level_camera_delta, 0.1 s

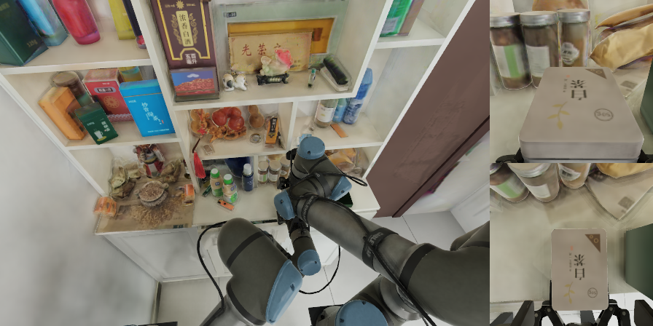R 181 821 533, 0 99 17, 100 0 3, 88. L 181 941 531, -4 34 94, 100 0 4, 77. Camera 972, -2 77 64, 100 2 0

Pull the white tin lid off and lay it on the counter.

R500516502500500500499 L500505501500500500476
